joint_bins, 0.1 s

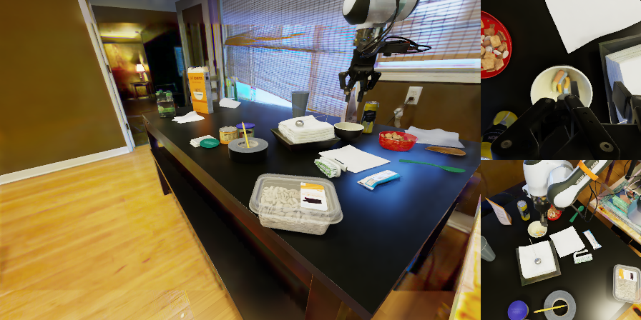R joints -11 17 -20 -121 13 137 1, 493 -288 190, 1 5 -100, 66 75 5, 40. Camera 167 504 330, 71 -54 -45, -62 -78 -5

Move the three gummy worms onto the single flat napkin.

127 132 128 131 129 130 130 118
